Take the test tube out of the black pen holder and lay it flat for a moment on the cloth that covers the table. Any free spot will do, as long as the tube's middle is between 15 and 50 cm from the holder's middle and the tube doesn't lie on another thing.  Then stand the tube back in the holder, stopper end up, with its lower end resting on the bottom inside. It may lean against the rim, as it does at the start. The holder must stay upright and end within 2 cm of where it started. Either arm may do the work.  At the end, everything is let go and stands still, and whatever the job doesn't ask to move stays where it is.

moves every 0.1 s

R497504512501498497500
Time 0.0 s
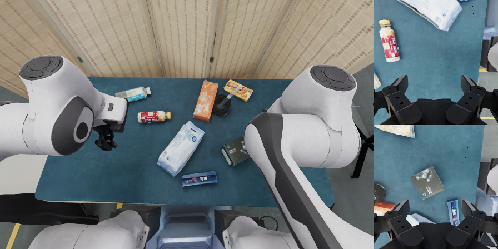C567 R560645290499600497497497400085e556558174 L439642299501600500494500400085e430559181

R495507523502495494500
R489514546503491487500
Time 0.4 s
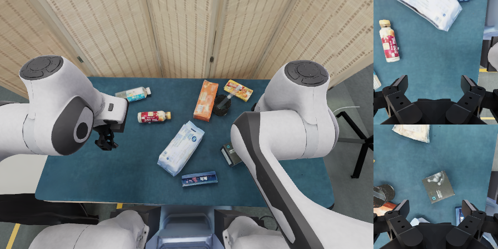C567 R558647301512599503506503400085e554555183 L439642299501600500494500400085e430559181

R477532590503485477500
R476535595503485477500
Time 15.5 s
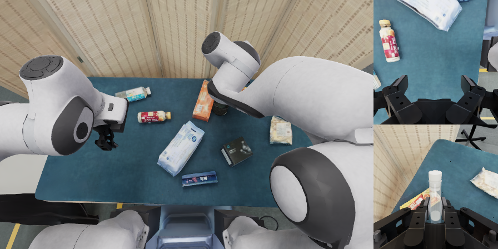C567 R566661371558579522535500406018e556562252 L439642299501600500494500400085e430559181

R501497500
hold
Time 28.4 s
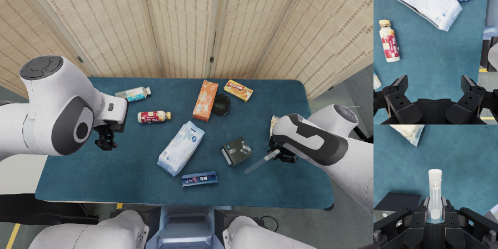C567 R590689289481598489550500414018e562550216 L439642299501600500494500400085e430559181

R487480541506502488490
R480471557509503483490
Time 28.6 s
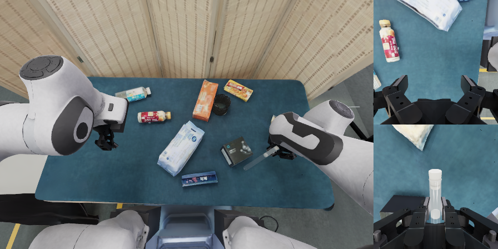C567 R589688294487599491550499413018e561550216 L439642299501600500494500400085e430559181

R473465571512504478490
R469462578514504476490
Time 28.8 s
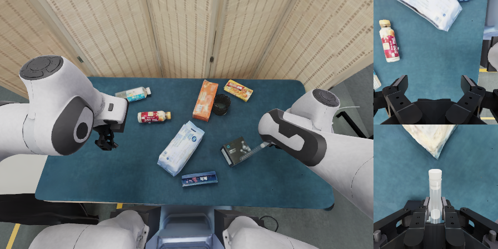C567 R585683305498600496548497413018e560550217 L439642299501600500494500400085e430559181

R469462580515505474490
R470464580515505474490
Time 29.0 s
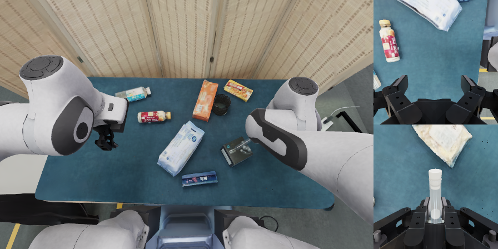C567 R582679313509600501547496412018e558550217 L439642299501600500494500400085e430559181

R471467582515506474490
R472471585515506475490
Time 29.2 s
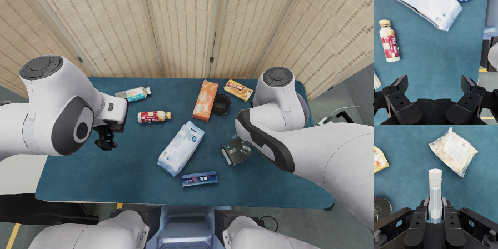C567 R577672324524597508545496411018e556551219 L439642299501600500494500400085e430559181

R472474586515507475490
R473475587514507475490
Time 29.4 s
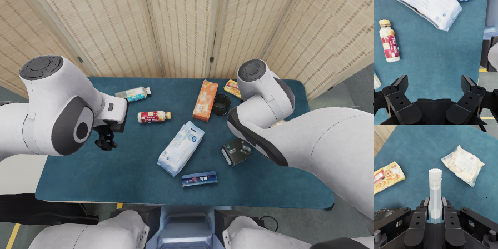C567 R573668335538591516543498410018e556551224 L439642299501600500494500400085e430559181

R473475586513507476490
R472475586513507477490
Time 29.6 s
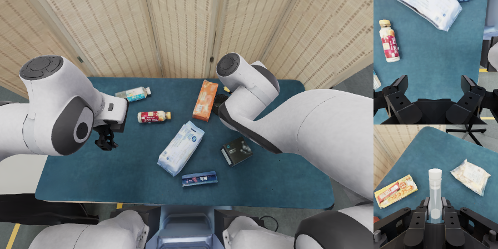C567 R569662349553582522541498409018e556554234 L439642299501600500494500400085e430559181

R476479575511507481490
R480484564509506484490
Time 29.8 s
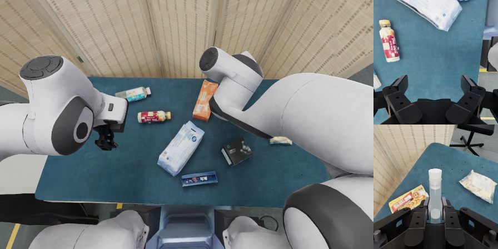C567 R565659360562574525538499408018e555557242 L439642299501600500494500400085e430559181

R488492543506505490490
R495497526503504495490
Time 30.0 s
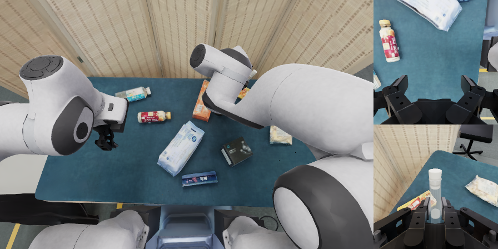C567 R563658365566571526537500407018e554559247 L439642299501600500494500400085e430559181

R500498514501503498490
R502497507
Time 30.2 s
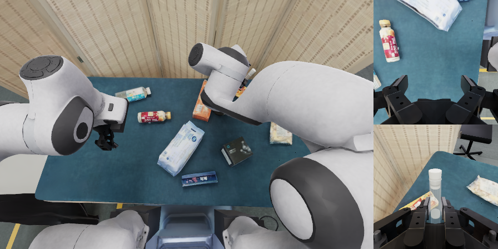C567 R563658367567570526536500407018e554560250 L439642299501600500494500400085e430559181

R502495504
R501495503
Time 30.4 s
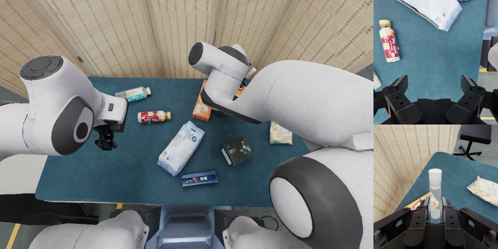C567 R563658368567569526536500407018e554561250 L439642299501600500494500400085e430559181

R500497502
hold
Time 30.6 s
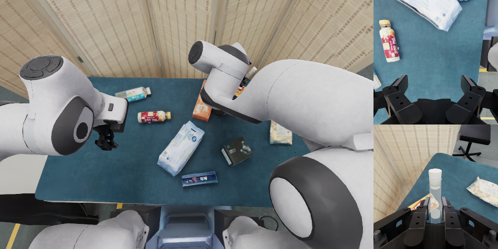C567 R563657368568569525535500406018e554561250 L439642299501600500494500400085e430559181

hold
hold
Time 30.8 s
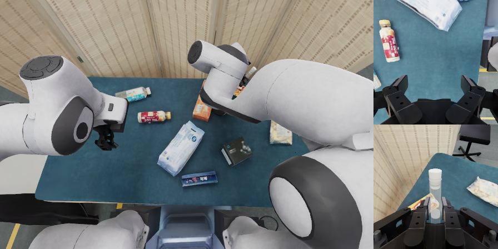C567 R563657368568569525535500406018e554561251 L439642299501600500494500400085e430559181

hold
hold
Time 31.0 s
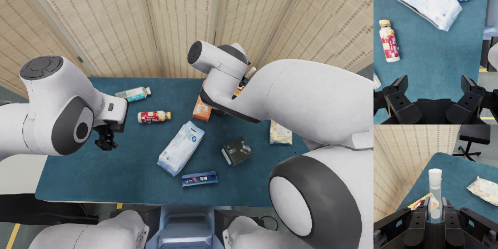C567 R563657368568569525535500406018e554561251 L439642299501600500494500400085e430559181

hold
hold
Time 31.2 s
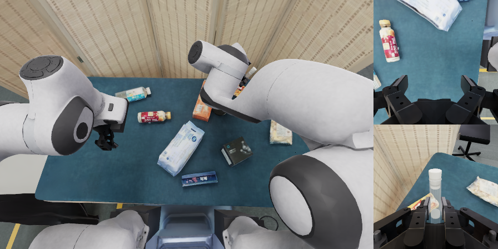C567 R563657368568569525535500406018e555561251 L439642299501600500494500400085e430559181

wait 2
R496511499
R493522497
R489537496
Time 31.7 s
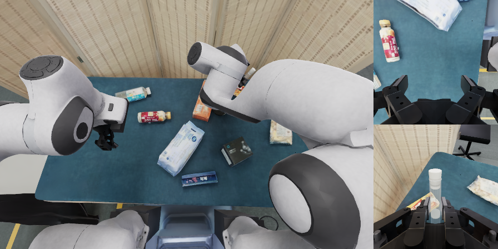C567 R562660368568569525535500406018e555562252 L439642299501600500494500400085e430559181

R486549494
R484554492
